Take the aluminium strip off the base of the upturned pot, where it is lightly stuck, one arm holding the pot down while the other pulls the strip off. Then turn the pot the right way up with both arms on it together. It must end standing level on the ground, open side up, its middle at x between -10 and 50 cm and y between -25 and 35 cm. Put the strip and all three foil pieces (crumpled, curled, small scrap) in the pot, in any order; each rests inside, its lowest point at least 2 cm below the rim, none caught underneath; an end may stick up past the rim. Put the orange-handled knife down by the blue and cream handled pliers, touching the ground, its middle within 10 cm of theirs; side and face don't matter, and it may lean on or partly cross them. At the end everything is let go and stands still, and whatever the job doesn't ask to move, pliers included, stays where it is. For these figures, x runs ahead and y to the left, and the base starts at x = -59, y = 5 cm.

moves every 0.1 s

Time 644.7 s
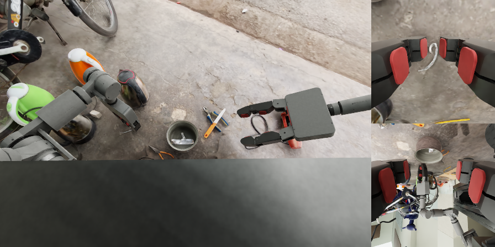C566 R561670318415553500499500400106e668573261 L425729346502600503578501437037e394612280 E500565

L500499500500500500514
hold
L500500500500500500505
L500500500500500500515
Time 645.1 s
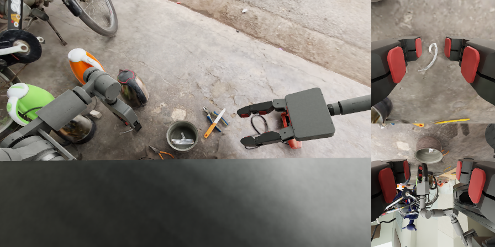C566 R561670318415553500499500400106e668573261 L425729346502600503578501437055e394612280 E500565

hold
L500500500500500500508
L500500500500500500508
L500499500
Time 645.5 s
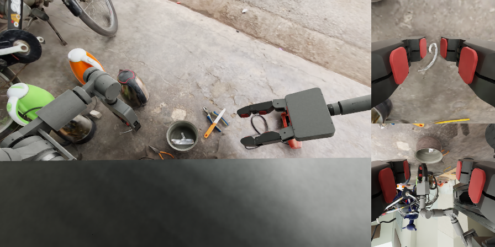C566 R561670318415553500499500400106e668573261 L425729346502600503578501437051e394612280 E500565

L500499500500500500515
L500500500
hold
L500500500500500500515
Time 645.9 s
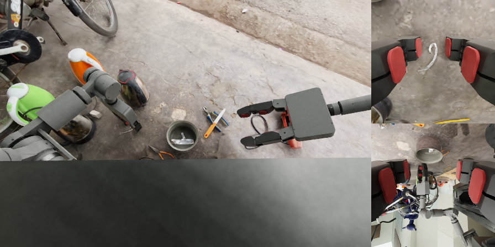C566 R561670318415553500499500400106e668573261 L425729346502600503578501437059e394612280 E500565

hold
hold
L499500500500500500518
L499501500
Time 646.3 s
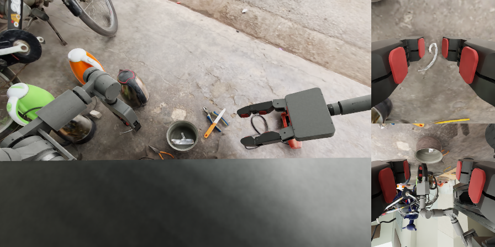C566 R561670318415553500499500400106e668573261 L425729346502600503578501437051e394612280 E500565

L500501500500500500508
L500501500500500500508
L499501499
L499502499500499500511
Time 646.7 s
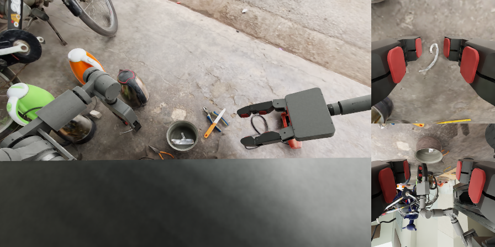C566 R561670318415553500499500400106e668573261 L425729346502600504578501437054e394612280 E500565

hold
L500500499500500500507
hold
hold
